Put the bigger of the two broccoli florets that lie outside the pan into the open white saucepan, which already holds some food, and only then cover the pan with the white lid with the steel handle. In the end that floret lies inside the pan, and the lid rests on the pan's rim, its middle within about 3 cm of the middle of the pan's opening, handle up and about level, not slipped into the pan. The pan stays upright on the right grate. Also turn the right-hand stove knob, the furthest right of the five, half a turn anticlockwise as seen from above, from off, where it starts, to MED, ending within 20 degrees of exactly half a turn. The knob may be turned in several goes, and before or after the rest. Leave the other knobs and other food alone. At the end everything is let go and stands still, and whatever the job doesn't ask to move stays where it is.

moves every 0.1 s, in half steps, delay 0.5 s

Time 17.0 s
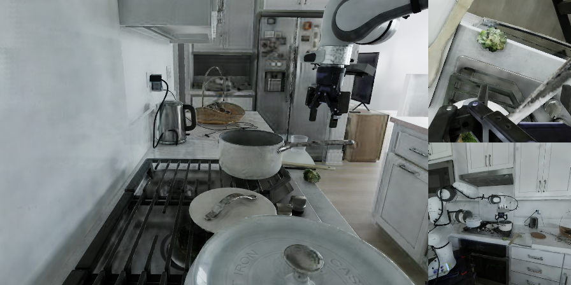C518 R585551448498600498534499406084e659472354

R498566522507498498500
R499542520509498498500
R499526520509498498500
R499516520509498498500
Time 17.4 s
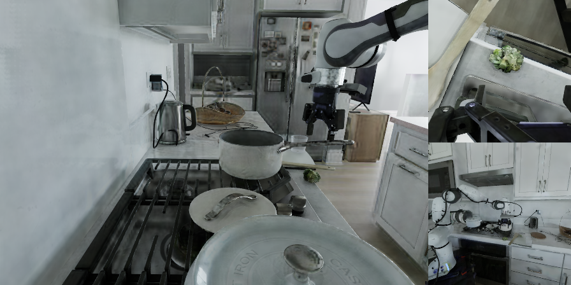C518 R588566457499600497537497407086e656475362

R501512519507498498500
R501512519507498496500
R500512515505498497500
R497512512
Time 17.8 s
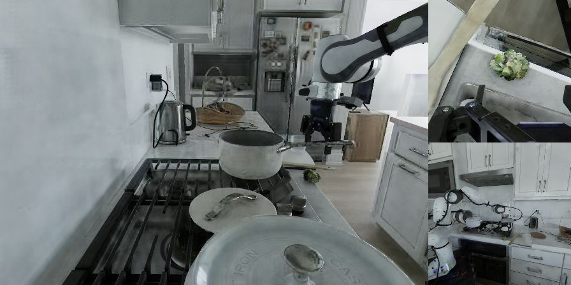C518 R587575457499600496537497407086e655476365

R497508505
R497504503
hold
R498496499
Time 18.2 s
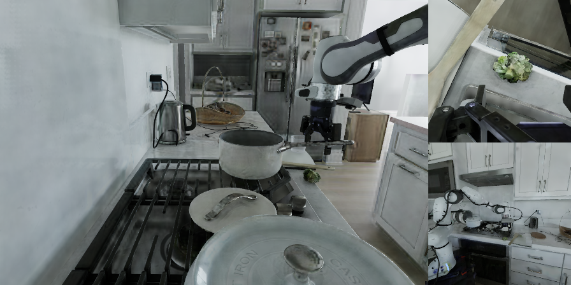C518 R588575458500600498538499407086e655476365

R498496499
R498496501
R499496502
R499496502
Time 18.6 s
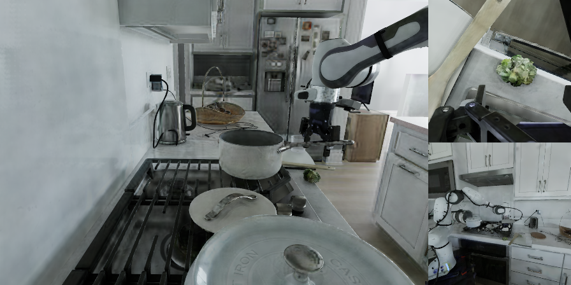C518 R588577459500600499538499408086e654477366

hold
hold
hold
hold
hold
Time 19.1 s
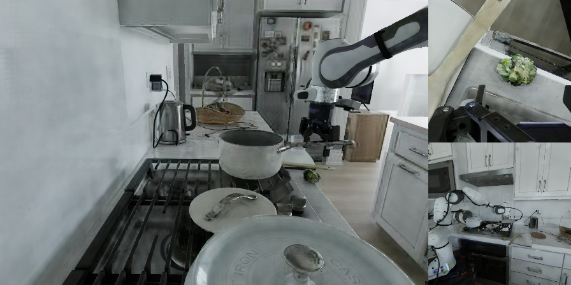C518 R587577460500600499538500408086e654477366

R499512496500480500500
R499522496500460500500
R497542495500428500500
R497562495500404500500
R497578495500400500500
R497588495499404502500
R499584496499432502500
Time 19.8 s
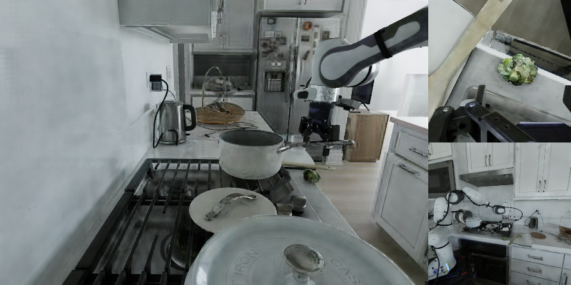C518 R587577460500600500541500409086e654477366

R502578499501458502500
R504560499501478502500
R504546499501486504500
R504528499501490504500
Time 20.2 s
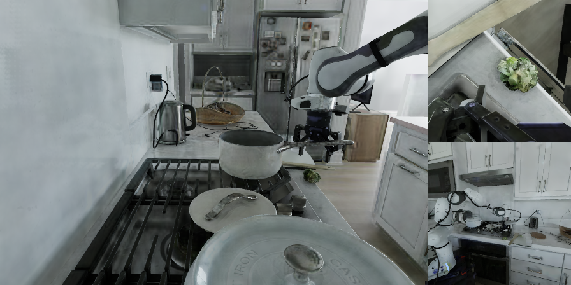C518 R586584459501600499575499434086e653478368

R504514499501492504500
R504506499501494504460
R503504497501494504460
R503504497501494502460
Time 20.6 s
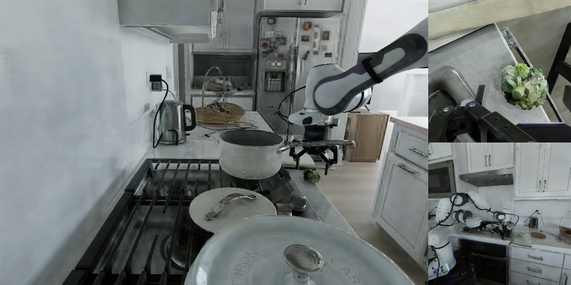C518 R586595459502600499587498450086e651480372

R503504497501494502460
R505504497499496502460
R507502498499498502460
R505500497499500502460
